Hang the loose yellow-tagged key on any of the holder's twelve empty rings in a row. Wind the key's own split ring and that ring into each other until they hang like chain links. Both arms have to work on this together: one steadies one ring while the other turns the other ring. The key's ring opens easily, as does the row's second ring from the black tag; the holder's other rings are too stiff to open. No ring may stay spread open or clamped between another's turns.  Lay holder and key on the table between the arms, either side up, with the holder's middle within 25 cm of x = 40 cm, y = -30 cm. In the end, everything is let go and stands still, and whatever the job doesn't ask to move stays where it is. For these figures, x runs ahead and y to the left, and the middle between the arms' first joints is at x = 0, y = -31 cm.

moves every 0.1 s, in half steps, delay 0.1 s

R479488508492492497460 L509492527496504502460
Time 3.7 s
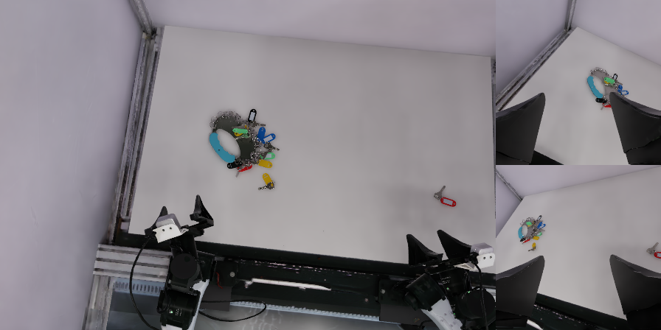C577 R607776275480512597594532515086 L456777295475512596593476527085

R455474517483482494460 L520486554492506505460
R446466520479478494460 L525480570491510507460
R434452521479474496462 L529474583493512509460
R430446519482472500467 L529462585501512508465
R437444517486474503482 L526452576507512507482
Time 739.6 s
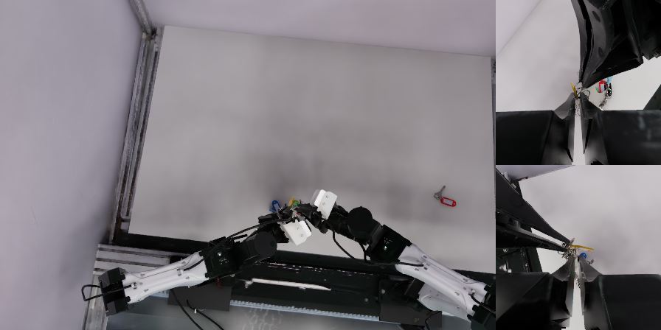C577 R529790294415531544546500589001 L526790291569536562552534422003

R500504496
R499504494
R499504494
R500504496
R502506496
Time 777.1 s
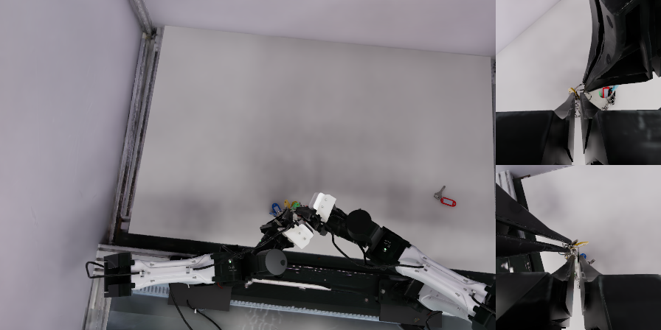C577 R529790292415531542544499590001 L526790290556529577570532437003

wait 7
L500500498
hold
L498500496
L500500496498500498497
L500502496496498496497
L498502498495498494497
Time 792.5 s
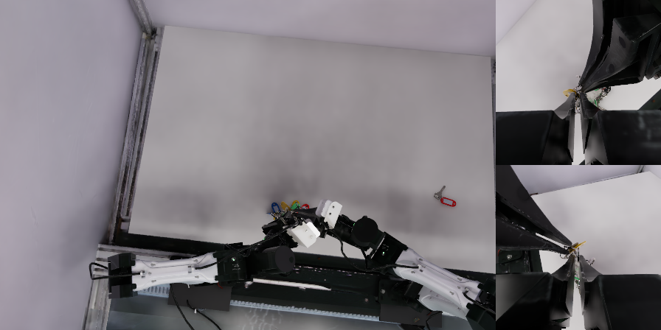C577 R528790291411515542543498590001 L527789288555542572564534431003

L492510501497500506497
L492508503
L494506503
L496504502
hold
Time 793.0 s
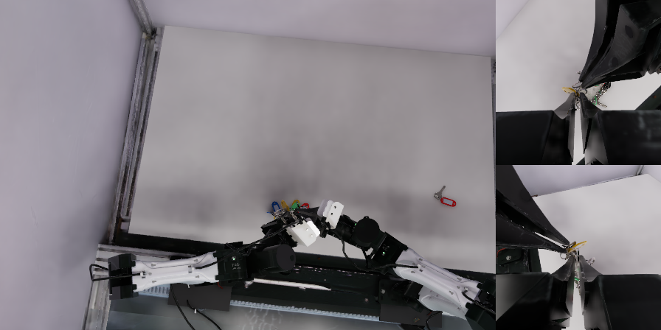C577 R528790291411514543543499590001 L526790288554545571563535430003

hold
hold
hold
hold
hold
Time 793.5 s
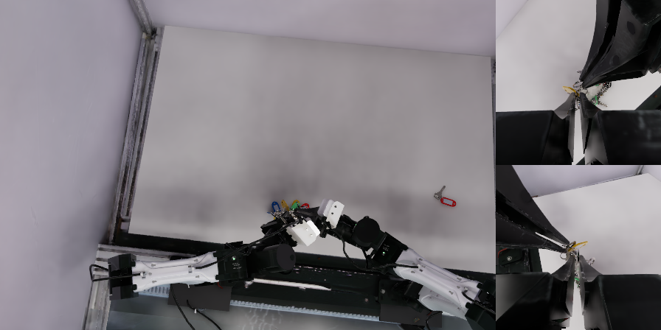C577 R528790291411514543543500590001 L526790288554545571563535430003

hold
hold
hold
hold
R498500498
R498500496 L500498500502502502497
R497500494
R495500492
R497500494
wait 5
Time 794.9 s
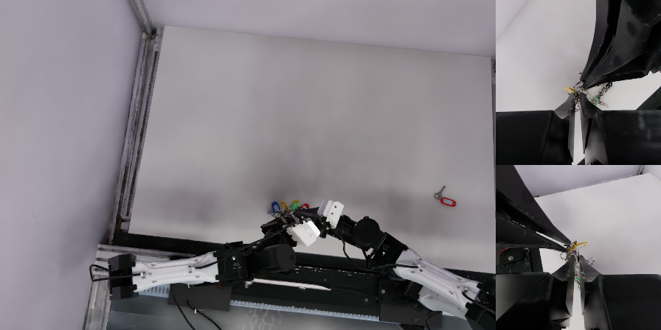C577 R528790290410514542542500591001 L525790288554545571562536430003

hold
hold
hold
hold
R498500498
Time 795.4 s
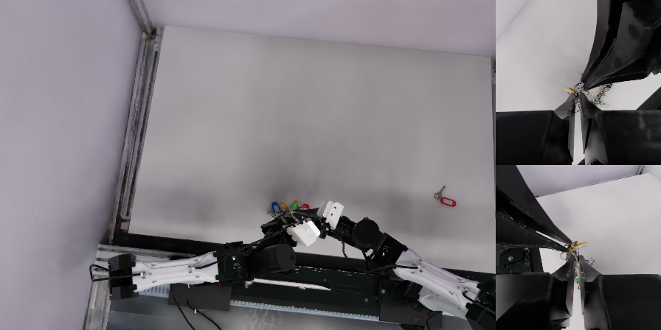C577 R528790290411514543543500590001 L525790288554545571562536430003

R498500496500498500500
R497500494
R495500492500496500500
R495500492
R495500492
R495500494
R495500492
R495500492
R495500494
R495500494
R495500494
R495500494
R497500494
R497500494
R497500494
R497500494
R497500494
R497500494
R497500494
R498500496
R498500496
R498500496
R498500496
R498500496
R498500496
R498500496 L500500502502500502497
R498500496
R498500496
R498500496
R498500496
hold
hold
R498500496
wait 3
R498500498 L500500502504502504497
R500500500 L500498502504502504497
L498500502504502504497
R500500502
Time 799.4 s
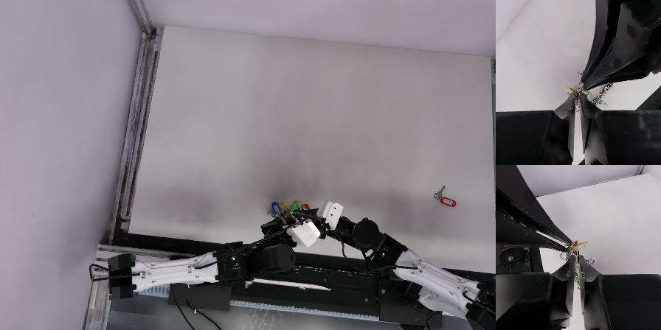C577 R528790290411514543543499590001 L525790288554545571561537430003

hold
L498498504
L498498504
hold
L498498504
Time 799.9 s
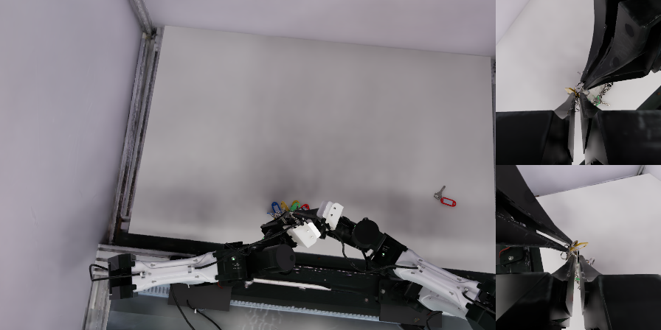C577 R528790290410514542543499590001 L525790288555545571560538429003

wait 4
L498498504
L498498504
hold
L498498504
L498498504
R502500504 L498498504
hold
R502500504
R500500504498502500500
R500500504
R500500504
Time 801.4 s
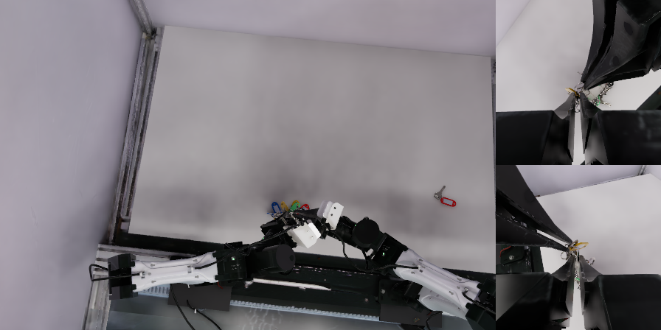C577 R528790290410514542542499591001 L525790288555545570559539429003

R500500504
R500500504
R500500504
R502500504
R500500504
R503500506
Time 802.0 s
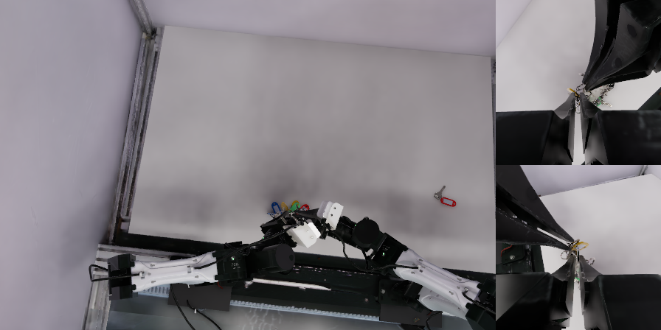C577 R528790290410514541541500591001 L525790288555545571560538430003

R503500506
R503500506
R500500504 L500502500
hold
R500500502 L502502500498498498497
R498500500502502500500
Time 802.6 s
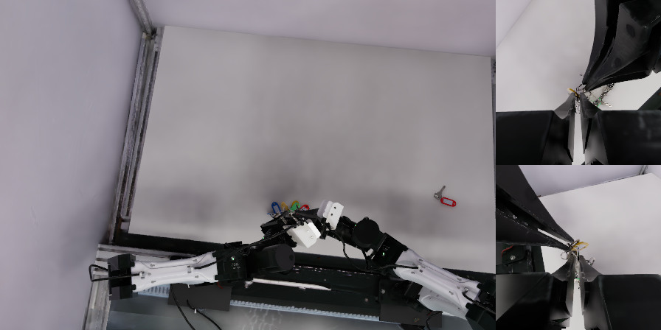C577 R528790290410514541542500591001 L525790288555544571560538430003

L500504500498496498497
L500504498496496496497
L500504498
L500504498
L500504498
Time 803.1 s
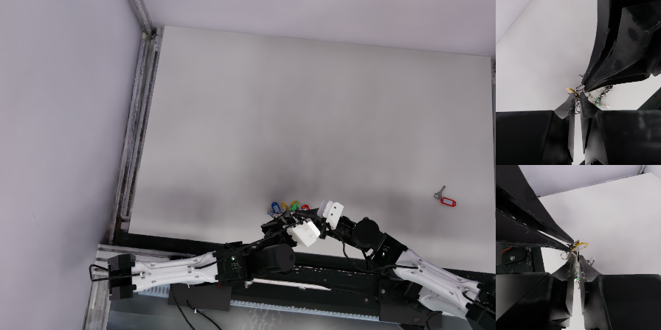C577 R528790290410514542543501590001 L526790288555544571562536430003

L500504498
L500504498
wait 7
R500500498502498502500 L498502498496502502497
R500500498502498504500
R500500498503498506500 L498502498494502501497
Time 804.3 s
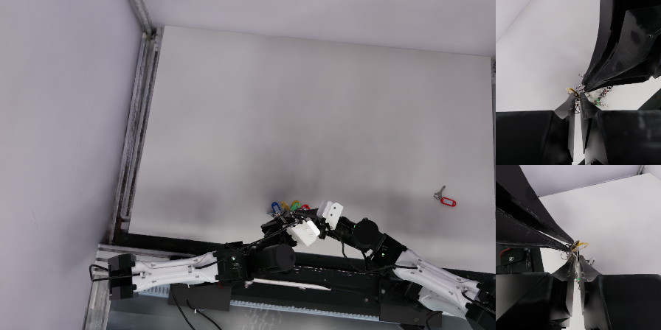C577 R528790290411513543543500590001 L525790289554544572563536431003

R502500498503498508500 L500502498492502499497
R502500496503498510500 L500502498490502499497
R504500496503498510500 L502500498490502497497
R504500498503498510500 L502496498490502497497
R504500500503500508500 L504494498491504495497
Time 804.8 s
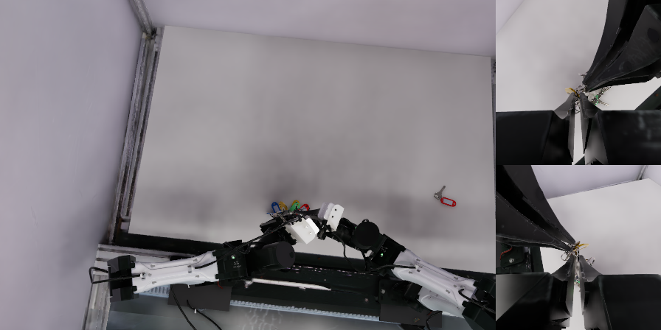C577 R527791290410509542542499591001 L525791289554547570563534430003

R504500500503500508500 L504494498492502497497
R504500500501500510500 L504492498491502495497
R504500500501500510500 L504494498492502497497
R504500502501500510500 L502492498491502495497
R504500502501500508500 L502492498493502495497
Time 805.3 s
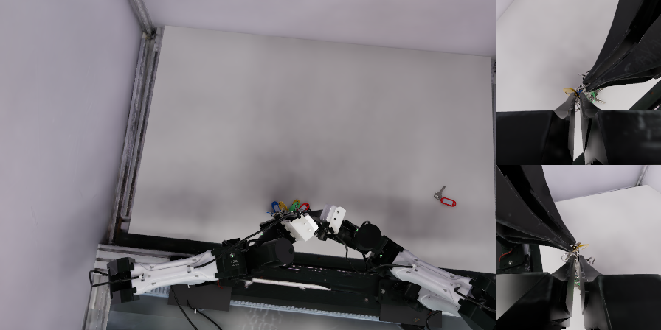C577 R527791289409504542542499591001 L525791289554550568563530428003

R504498502501500508500 L504490498493502495497
R506500501501500508500 L504492498494502497497
R506500501499500510500 L504492500492502497497
R506498503499502510500 L504492500493502495497
R505498506499502510500 L502490502493502495497
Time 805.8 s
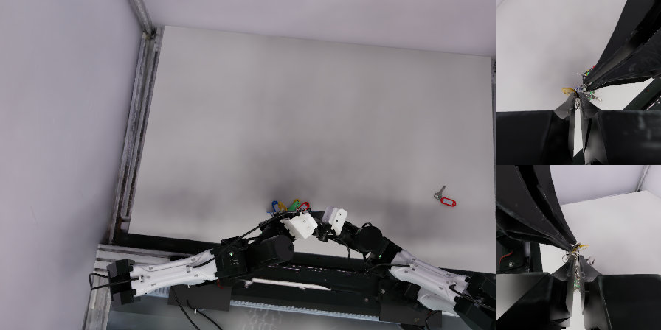C577 R528791289409500541541499591001 L525791288555552565562526426003

R505498506501502508500 L502492502495500494497
R505498506501502508500 L502492502493500495497
R505498506501502508500 L504492500495500494497
R505498506501502508500 L504492502495500494497
R505498506501502508500 L504492502495500494497
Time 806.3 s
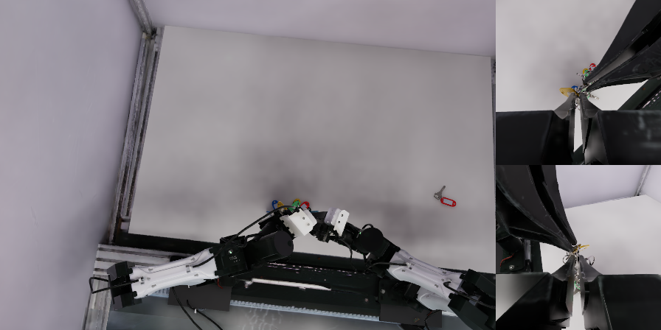C577 R527791289409496541541499591001 L524792288555554563563523425003

R505498506501502508500 L504492502495502494497
R505498506 L504492502
R505498506 L504492500
R502498504 L504492500
R502500504 L502492500
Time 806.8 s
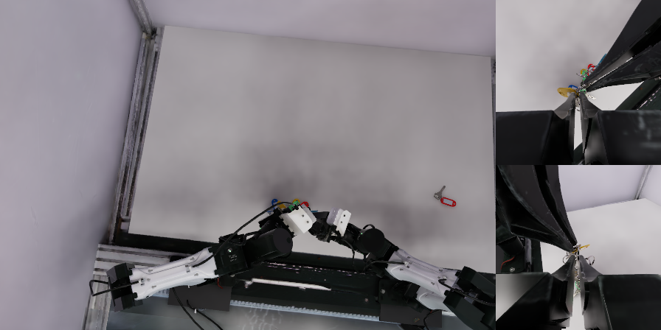C577 R528791289409492541541500591001 L525791288556555562563520425003

R502500504 L502494500
R502502504 L502496500
R502502504 L502496500
R502502504 L502496500
R502502504 L502496500
R502502504 L502496500
R502502504
R500502504
R500502504
R500502502
R500502504
R500502504
R502502504
R500504502
R500504502
R500504502
R502504504
R500502504
R500502502
hold
L502498500500500502497
L500500502496500502497
R500504500500500502500 L502500502494502505497
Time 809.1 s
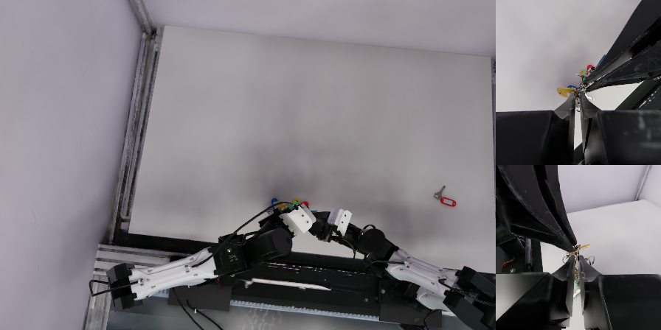C577 R528790289409491541541500591001 L525791289557555562563520425003

R500504500 L500502500493502507497
R500506500500500502500 L500504498491504509497
R502508496 L500506496491504509497
R502508496500498502500 L502506496491504509497
R502510496 L502508496491506509497
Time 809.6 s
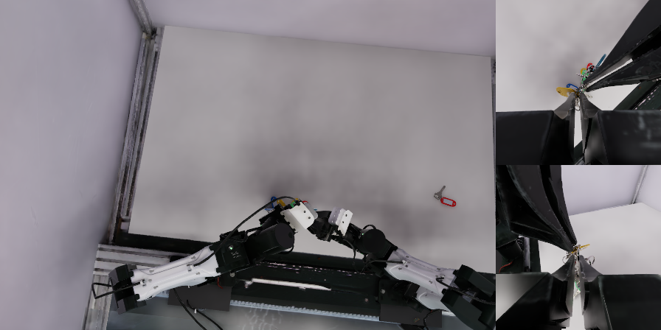C577 R528790290410489542542500591001 L525790289555559559562519424003

R502510496500498504500 L500508496491504509497
R499508494 L500508498489504509497
R500506496 L500506498491504509497
R500506496500498502500 L500506498491504509497
R500504496500498504500 L498506496491504509497
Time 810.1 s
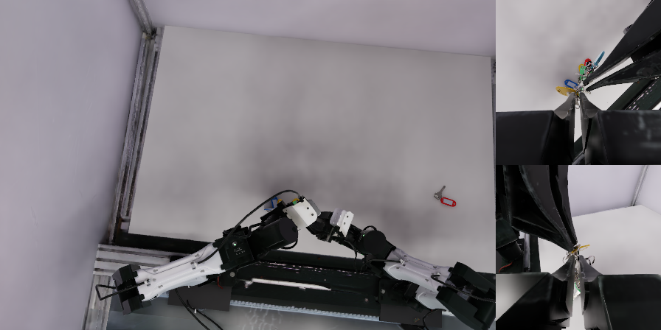C577 R528790289410487542542500591001 L525790289554564555560517422003

R500506496 L498506496491504509497
R500504498500498504500 L498506498491504509497
R500504498 L498504498491504509497
R498504496500498504500 L498504498491504509497
R498502496 L498504498491504509497
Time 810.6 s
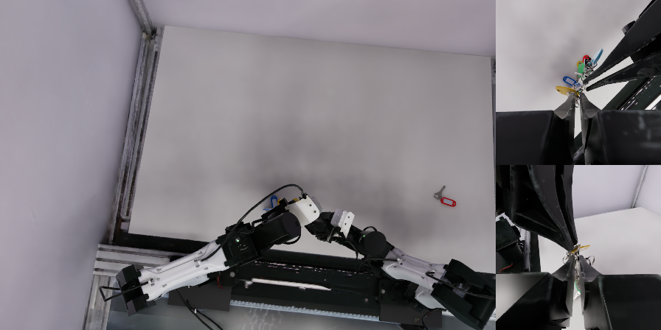C577 R528791289411484542542501591001 L525790289552569551558516420003

R500502498502498504500 L498504498491504509497
L498504498493504507497
R500502498502498504500 L498504498493504507497
R498502496 L498504500493502507497
R500500498502500504500 L500504500491502509497
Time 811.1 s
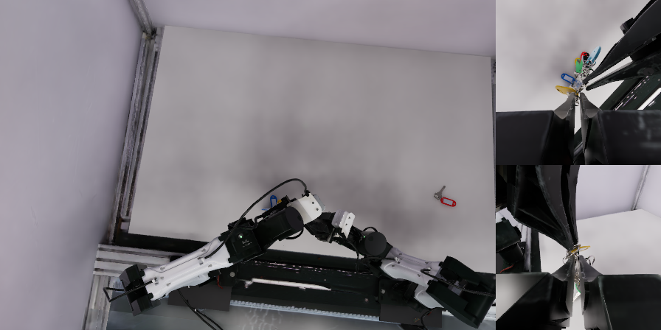C577 R528791289411482541541501591001 L525791289550573546555514418003

R500500500502500504500 L500504500491502509497
R500500500502500504500 L498504500493502509497
R500500500502500504500 L498504500493502509497
R500500500502500504500 L498504500493504509497
R500500498503500506500 L498504498491504509497
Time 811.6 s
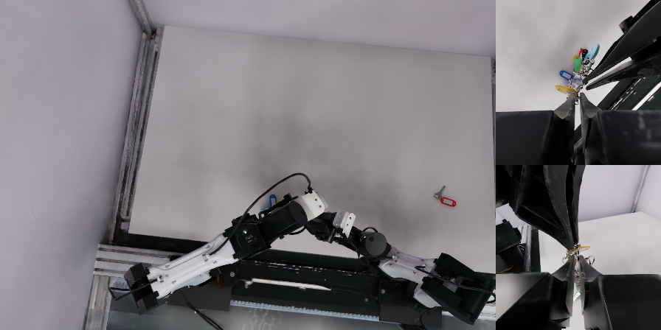C577 R528791289411479541542501591001 L525791289548577543553513416003

L498504500493502507497
L498504498494500505497
hold
hold
hold
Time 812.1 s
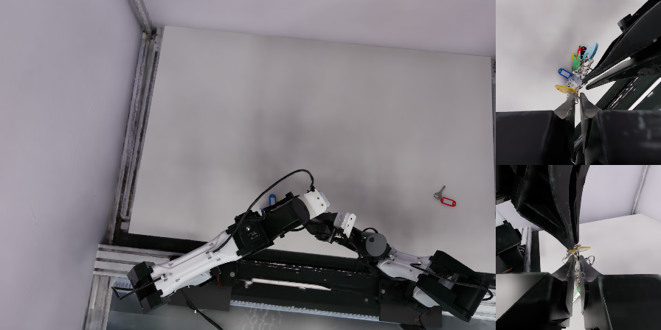C577 R528791289411477541542501591001 L525791289547579540552513415003

hold
L498504498
L498504500
L498504500
L498504498
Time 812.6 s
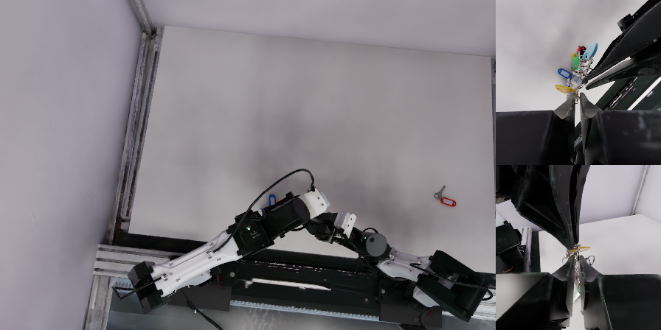C577 R528791289412477541542501591001 L525791289546579540552512415003

L498504498
L498504500
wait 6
L498502500500500502497
L498502500498500504497
L500502500497500506497
L500504500495500509497
L498504500495500509497
